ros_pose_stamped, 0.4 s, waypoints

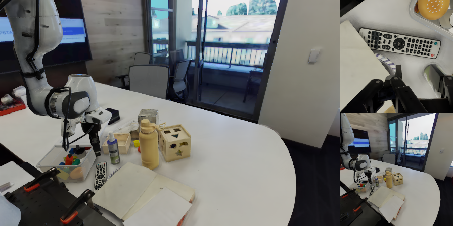R 388 69 161, 1 4 -100, 54 84 4, 44. Camera 4 -539 653, 77 46 -43, 51 -86 -1
pose: {position: {x: 0.3876, y: 0.0685, z: 0.1613}, orientation: {x: 0.283, y: 0.959, z: 0.022, w: 0.000}}
gripper: {position: 0.0444}

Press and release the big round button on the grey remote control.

pose: {position: {x: 0.3718, y: 0.0618, z: 0.1862}, orientation: {x: 0.275, y: 0.961, z: 0.014, w: -0.007}}
gripper: {position: 0.0873}
